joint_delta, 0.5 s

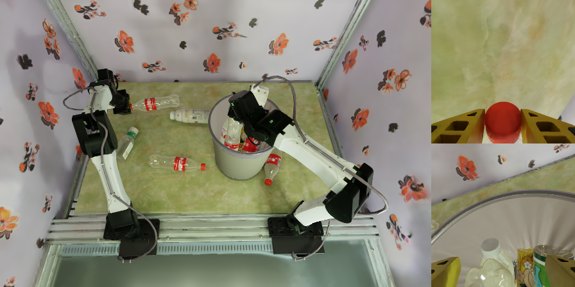R joints 43 81 80 -43 36 46, 341 -119 296, 82 -3 -57, -19 -95 -23, 70. L joints 11 134 116 -49 12 -86, 540 392 74, 40 -11 -91, 91 14 38, 28. Camera -180 -1 942, 51 -1 -86, -2 -100 0

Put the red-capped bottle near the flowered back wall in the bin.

R379470588451407484501 L476427529505490508494
